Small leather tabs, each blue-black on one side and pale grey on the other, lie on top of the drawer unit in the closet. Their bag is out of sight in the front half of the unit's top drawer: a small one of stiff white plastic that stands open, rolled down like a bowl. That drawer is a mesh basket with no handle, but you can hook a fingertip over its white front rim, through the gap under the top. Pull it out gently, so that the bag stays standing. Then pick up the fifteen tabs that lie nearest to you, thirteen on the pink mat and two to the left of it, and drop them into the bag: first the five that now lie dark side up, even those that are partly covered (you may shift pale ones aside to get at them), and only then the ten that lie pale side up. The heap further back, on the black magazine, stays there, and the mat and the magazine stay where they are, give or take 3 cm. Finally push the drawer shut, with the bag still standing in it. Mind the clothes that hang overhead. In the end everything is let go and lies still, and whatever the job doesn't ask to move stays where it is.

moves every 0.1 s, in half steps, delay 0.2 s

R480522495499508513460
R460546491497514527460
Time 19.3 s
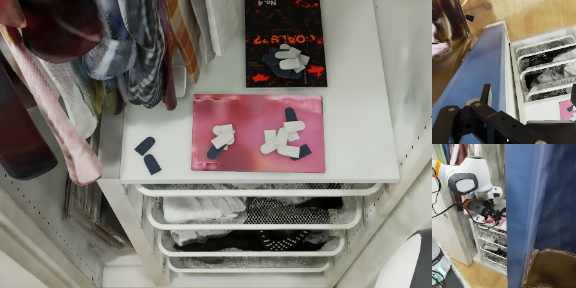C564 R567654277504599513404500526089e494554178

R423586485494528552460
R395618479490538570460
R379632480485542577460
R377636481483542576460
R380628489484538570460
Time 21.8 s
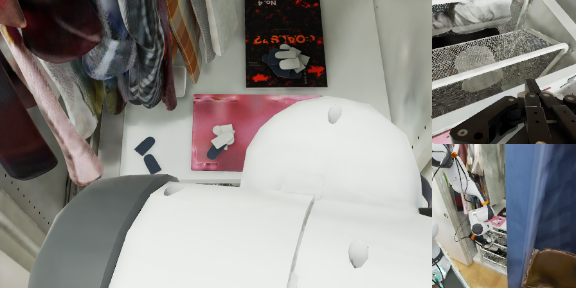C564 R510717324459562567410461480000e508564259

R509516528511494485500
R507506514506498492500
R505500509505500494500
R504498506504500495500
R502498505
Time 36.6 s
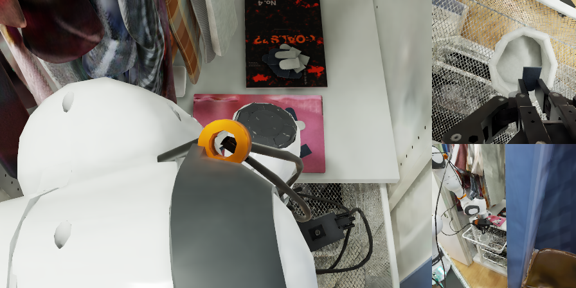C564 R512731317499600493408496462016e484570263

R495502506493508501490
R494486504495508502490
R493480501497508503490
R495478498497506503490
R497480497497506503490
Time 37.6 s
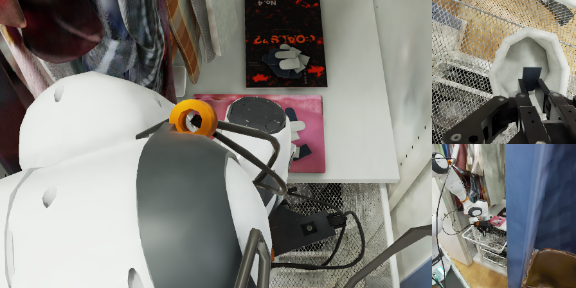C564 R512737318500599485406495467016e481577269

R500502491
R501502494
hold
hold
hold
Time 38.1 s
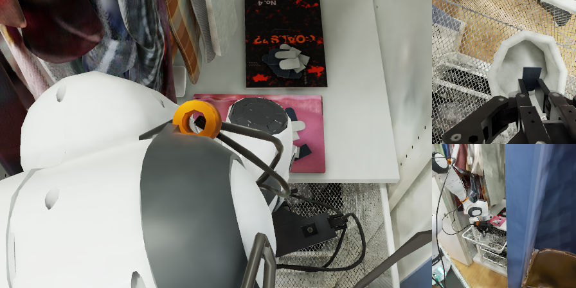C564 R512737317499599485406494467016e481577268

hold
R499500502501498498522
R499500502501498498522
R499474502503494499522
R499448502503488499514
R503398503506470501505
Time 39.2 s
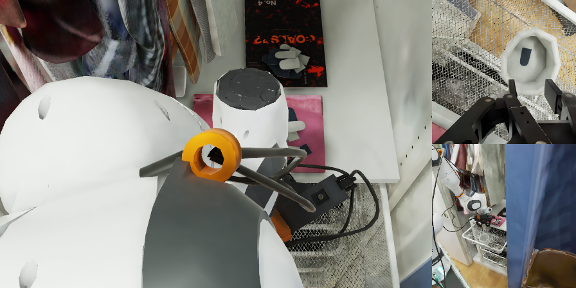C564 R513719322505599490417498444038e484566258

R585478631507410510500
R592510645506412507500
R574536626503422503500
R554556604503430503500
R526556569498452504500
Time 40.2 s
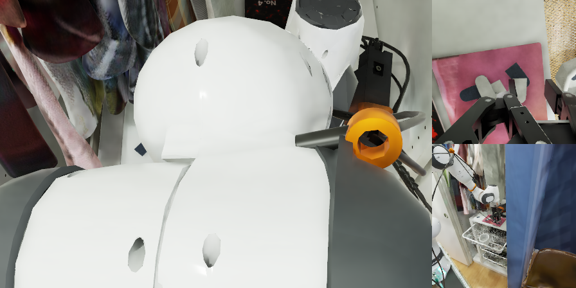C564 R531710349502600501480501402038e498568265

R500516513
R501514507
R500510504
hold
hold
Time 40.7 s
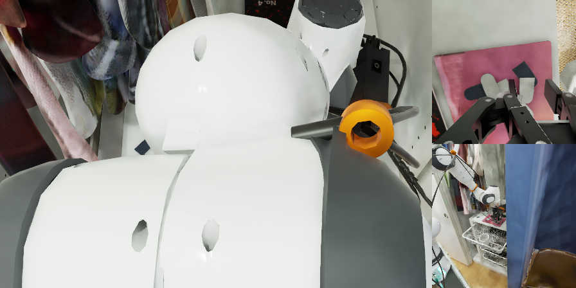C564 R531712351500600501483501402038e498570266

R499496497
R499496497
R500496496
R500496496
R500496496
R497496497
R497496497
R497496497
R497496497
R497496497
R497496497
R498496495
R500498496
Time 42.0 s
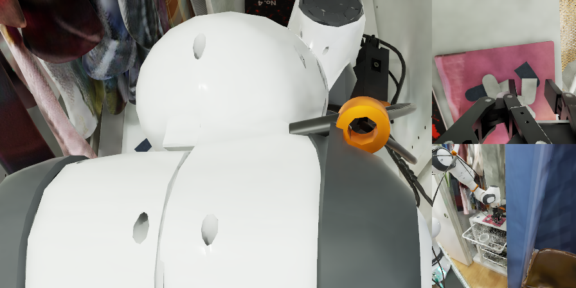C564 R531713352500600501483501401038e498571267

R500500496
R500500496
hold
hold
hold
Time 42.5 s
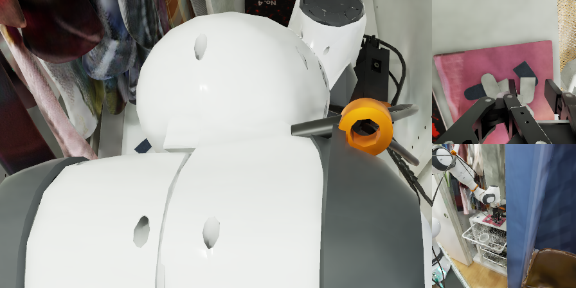C564 R531712351500600501483500402038e498571267

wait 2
R504510506500498500500
R508518512500494500500
R508524512
R508530512
R509532513
R509532515
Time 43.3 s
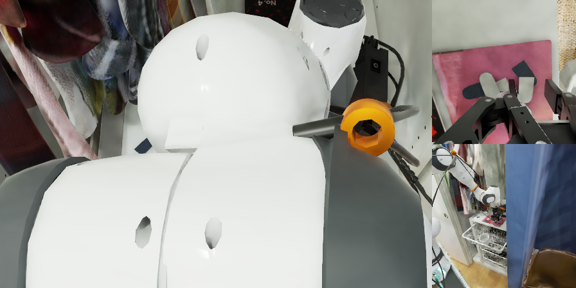C564 R530713351499600500484500401038e498571267

R510530518
R510528522
R512528523
R511528525
R513524525
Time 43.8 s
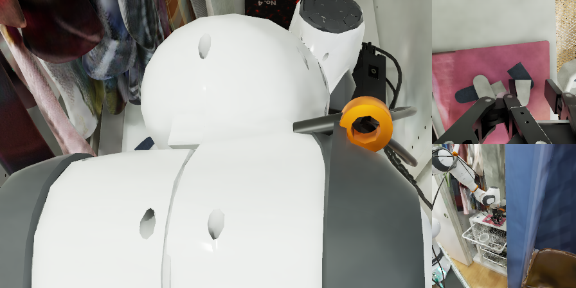C564 R530715349499600499485498401038e499571268

R513522525
R513520525
R513518525
R511518525
R510518522
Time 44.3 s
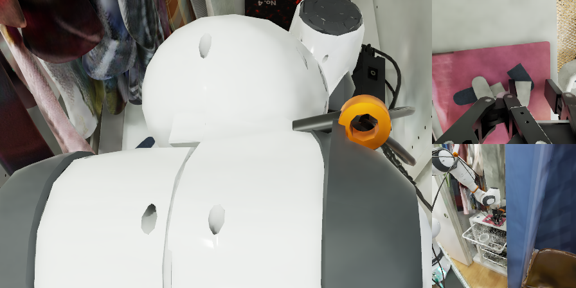C564 R530716349499600499485498401038e499572268

R507514514
R505508509
R503508508
R502508505
R502508505
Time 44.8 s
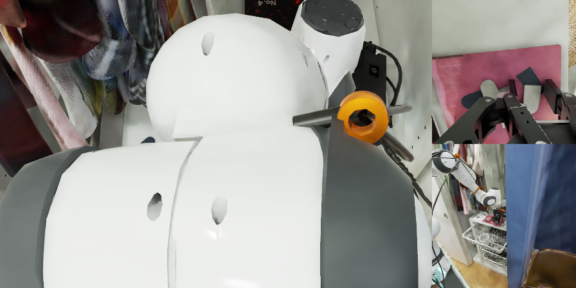C564 R531717352499600500485500401038e499574270

R503508503
R503508503501500498462
R503508503501500498462
R502508501499500497465
R501510492496500498474
R500510487496500500480
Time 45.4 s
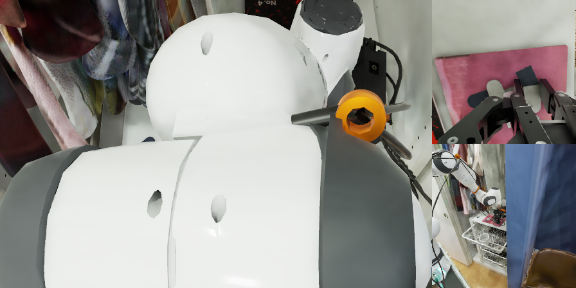C564 R531717354500600502485502401023e499574270

R500510487496500500480
R500510487496500500480
R500510487
R500510487
R500510487
R499496482
R500482476
R499460473
R500440471
R491440485
R478444499
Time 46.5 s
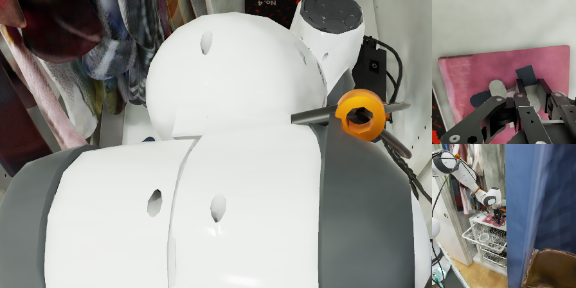C564 R532717354500600502485502401020e499574270

R461456528
R451466555494502499490
R446478576494504499490
R446492590493504497490
R463514567493504497490
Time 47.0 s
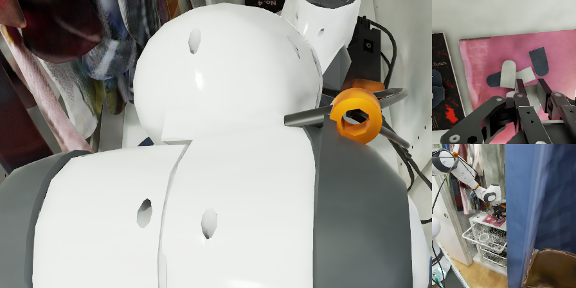C564 R527711361498600503487503401020e498574270

R480528544492504494490
R494530517492504494490
R498526504493504497490e503522517
R499514497495504498490e507510508
R499502497495506498490
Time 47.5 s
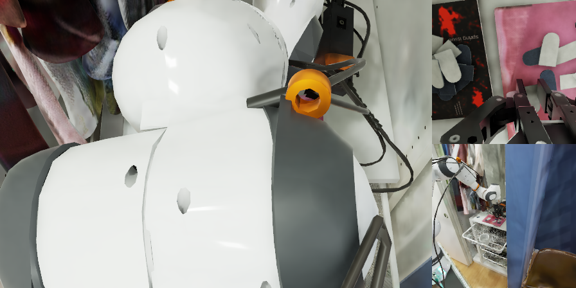C564 R521715371499600503487502401020e495581276

R502498496496506498490
R502498496497504497490
R502496496497504497490
R502496496497504497490
R502496496497504497490
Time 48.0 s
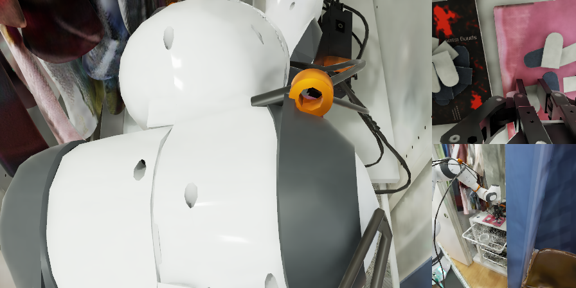C564 R521717372498600502486502401020e496583277

R502496496497504497490
R502496496497504497490
R502496496497504497490
R502496496497504497514
R502496496497504497508
R502484496497504497508
R501474494495504496500
R504452486495516498521
R505432480496528498522
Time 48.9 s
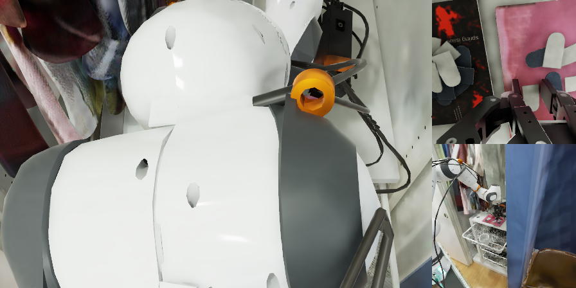C564 R521717372499600502486502401028e496583277

R524420443496558500519
R541414404494582499511
R551444369494602499500
R549478349495614502500
R527508374498610505500
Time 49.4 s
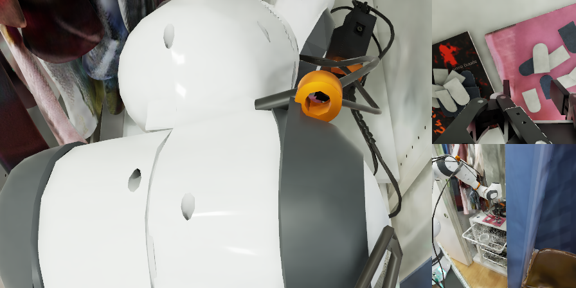C564 R527710369501600502458503409050e496579274

R509526407501600503500e490472474
R494516445502568501500
R488500468502540501500
R485488484502522501500
R487482490504512502500
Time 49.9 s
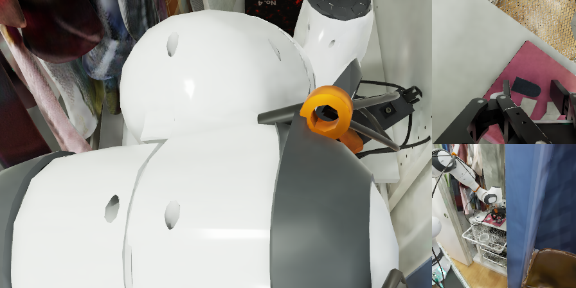C564 R535715353501600499415500447050e495574270

R489482491504508502500
R489482491504506502500
R490482489
R492482490
R495486491
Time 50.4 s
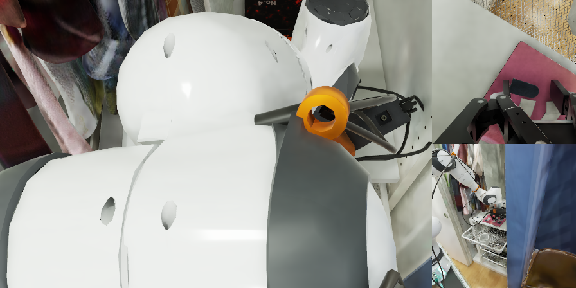C564 R534715352500600500412500452050e495574270

R501492494
R503498497
R504502500
R504504502
R501504503
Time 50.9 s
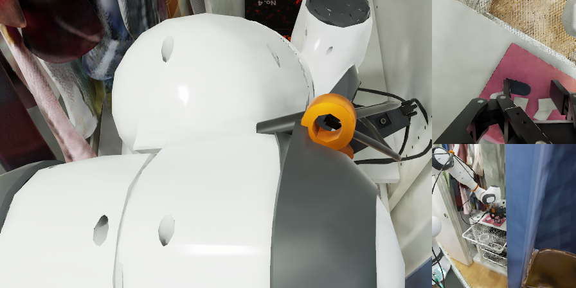C564 R533712351500600501412500453050e495572267

R501504503
R501504503
R501504503
R503504503
R503504503
R503504503
R503504503
R503504503
R501502503
R500502504
R500500504
R500500504
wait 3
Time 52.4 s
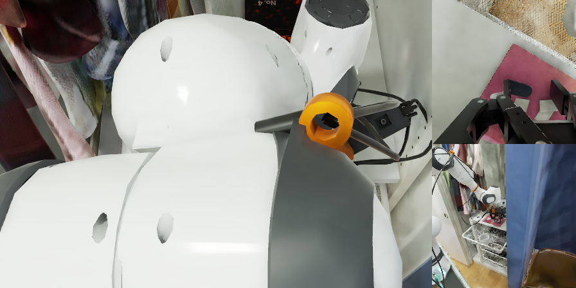C564 R533713351500600501412500453050e494572268

hold
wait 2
R500496500500518500482
R500494500500536500482
R502488501498560499485
R502484501498576499494
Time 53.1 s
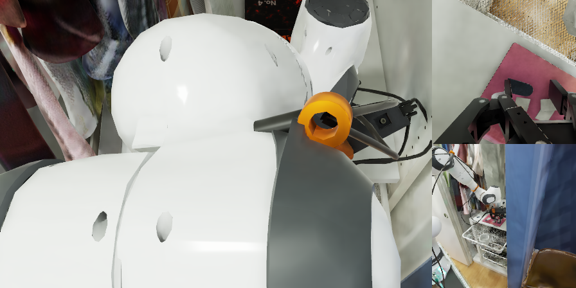C564 R533713351500600501411501455042e494572268

R502484501497590501500
R504486502497598503500
R507490503495606502500
R510494507495610502500
R510498507495614502500e483518512
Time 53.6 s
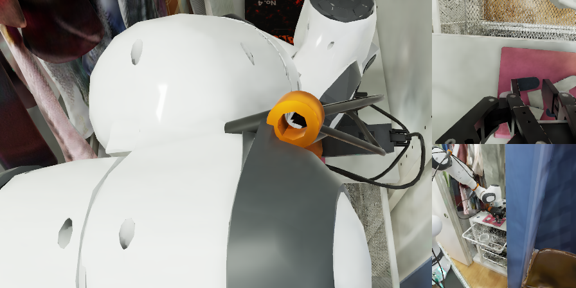C564 R535710352501600502400501502032e491573268

R509502509495614502500e484520515
R510504507495612502500
R511506505495610502500
R509508504495604502500
R505512502495598502500
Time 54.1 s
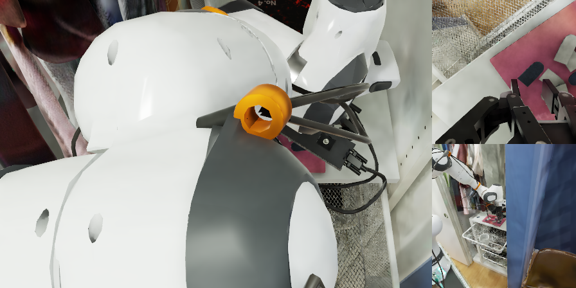C564 R537710354500600502424499565032e488575270

R502512501496588500500
R499512497496578500500
R497510497495554502500
R496510494495532502500e498508505
R495514496495518502500
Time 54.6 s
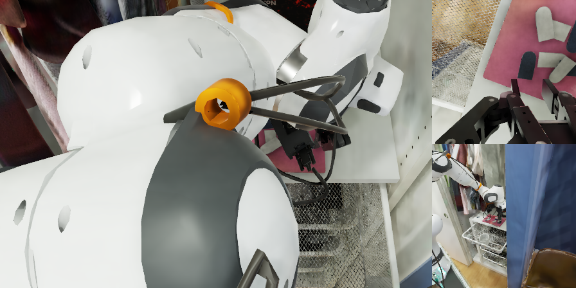C564 R539712355501600502468498595032e485579272

R497518497495512502500
R495522498496510505500
R495524498496510505500
R495522498496508505500
R496518500498508504500
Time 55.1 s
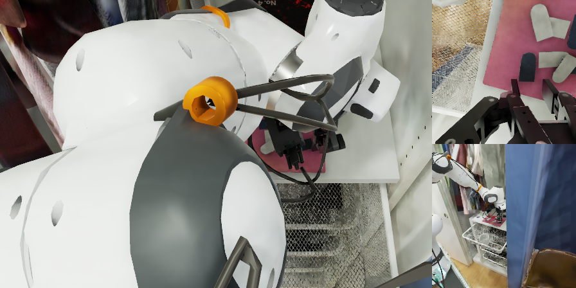C564 R539714355502600501476500597032e484581273

R496516500498508504500
R495514502498508504500
R496512500498508504500
R496512500498508504500
R496510500498506504500
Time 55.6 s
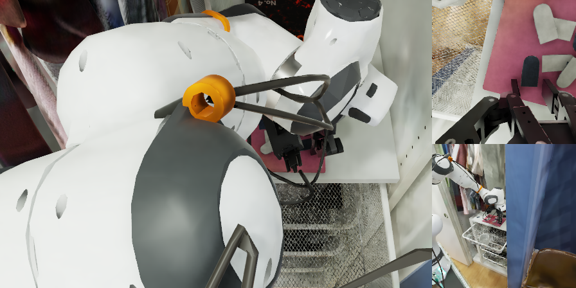C564 R539717355502600500476501597032e483583274

R496508500500506504500
R496508500500506504500
R496508500500506504500
R496508500498506504500
R496508500498506504500
R496508500498506504500
R496508500498506504500
R496508500498506504467
R496508500498506504467
R496510500498506504470
R494510499499506502480
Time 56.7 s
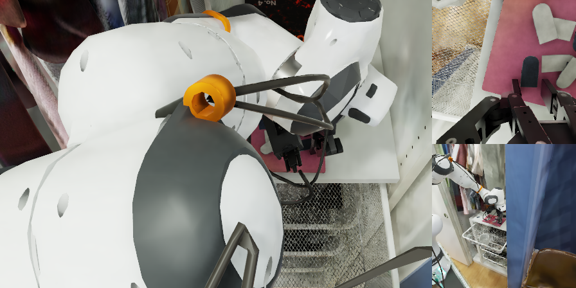C564 R539717355502600500477500597025e484584275

R492510499499506502482
R493510497499506502482
R495508498499506502482
R495508498
R493508497
R495508498
R489478491
R484446482499502502490
R451436434496484505490
R420432382493466506490
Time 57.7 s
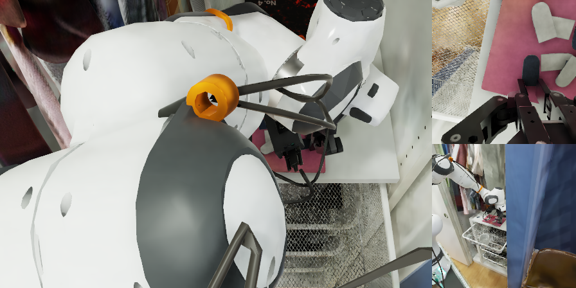C564 R539717356501600500477500597018e483582274

R389450333487444509490
R375470307486428511490
R382516310486416511490
R394556322485410513490e529436436
R428608364486408511490e524494504
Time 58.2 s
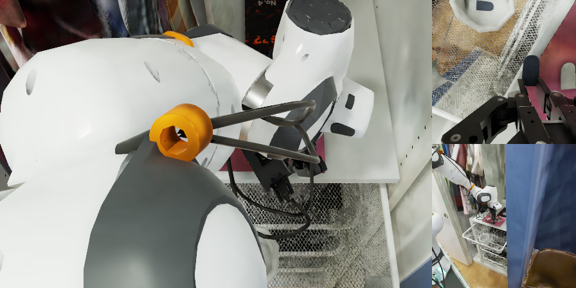C564 R526711339501600495452505587018e480572264

R457642406489410510490
R487630446490420508490
R504612471490430507490
R510570492494454504490
R505536504498474504490
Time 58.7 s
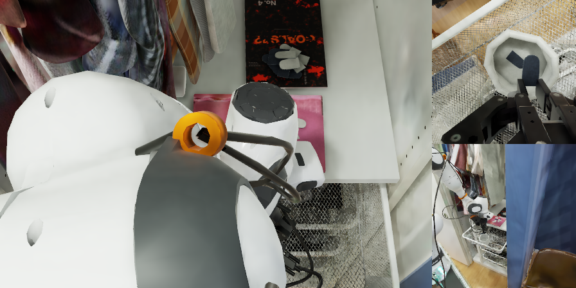C564 R513731318500599486413506548018e482572264

R503512508501488503490
R499500506
R501496503
hold
hold
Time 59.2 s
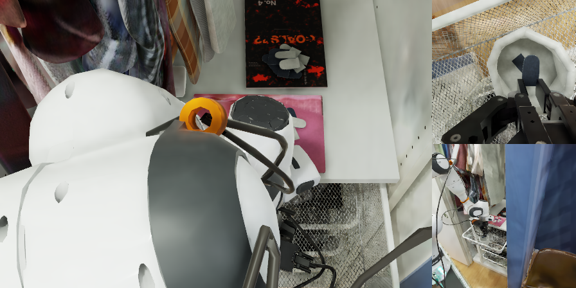C564 R514738318501599484406506534018e482578270

hold
R498496499
R496496498
R496496498
R496496498
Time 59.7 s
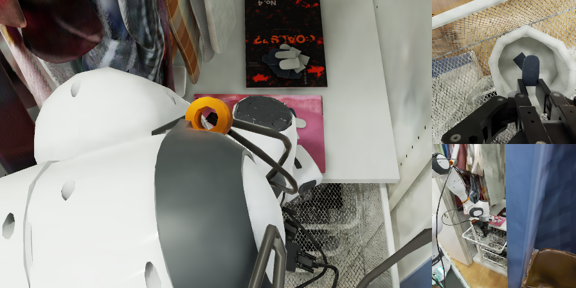C564 R514739318501599484406506533018e482578270

R497496497
R499496497
R500498496
R500498496
R501500494
R500500496
hold
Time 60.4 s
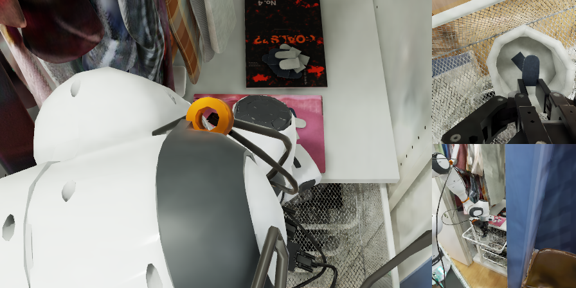C564 R514738318500599485406505534018e482578270

hold
hold
hold
R500500500500500500516
R500498500500500500516
R500474500500500500516
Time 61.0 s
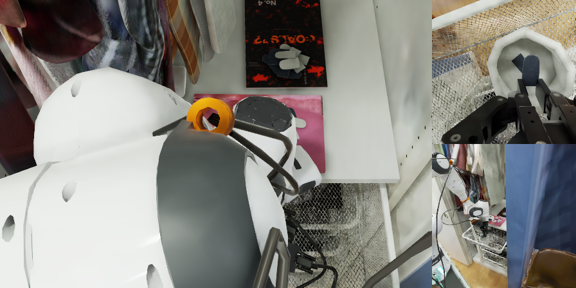C564 R514738318500599484406505534018e483577269

R500450500501500498509
R499406502506502496500
R498368499511502496500
R474350510516502494500
R450346519520504496500
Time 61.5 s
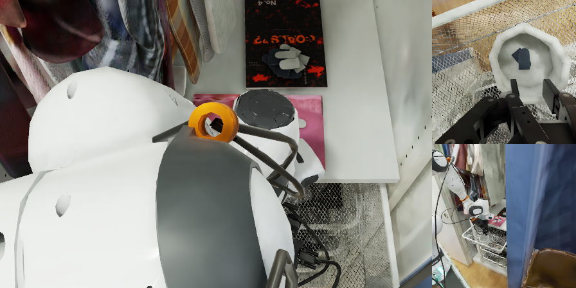C564 R515732320501599488406505533034e483573265

R416380541522504495500
R395414562525506494500
R387456580526506490500
R392482594528506486500
R396500604529506485500e426538519
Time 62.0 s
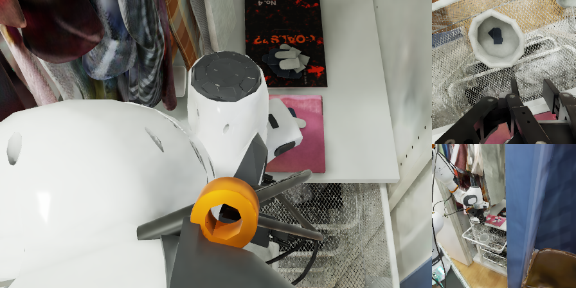C564 R502709329502600503406501535034e484560248

R396510618530506483500e412554530
R396526622528506482500
R395536626526504481500
R416546607524504482500
R435550589521504483500
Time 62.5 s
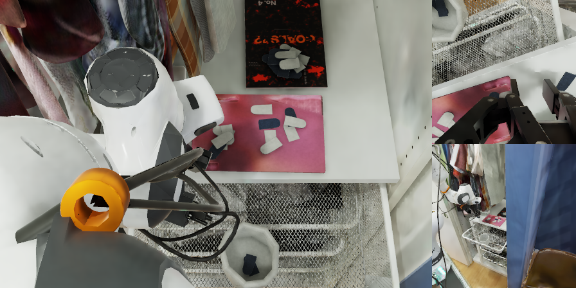C564 R480706345506597521407497537034e475563248

R465542563515504487500
R485530544509504491500
R492518532505504494500
R494510524
R493506521
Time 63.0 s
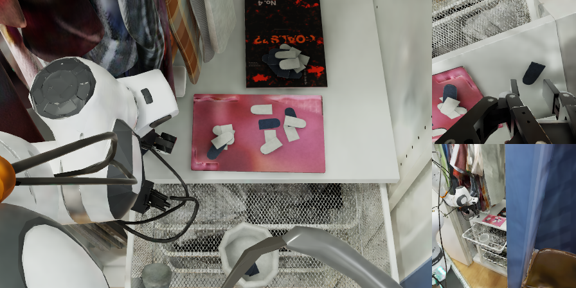C564 R471711355512594531407499537034e463572253

R494508519
R497508516
R500508511
R500506504
hold
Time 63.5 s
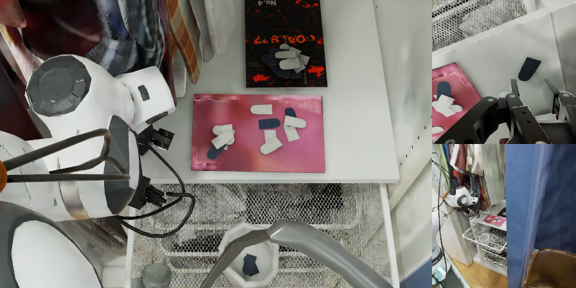C564 R470712358513594532408499538034e462574253

hold
R500498496
R500496496
R501498494
R501498494
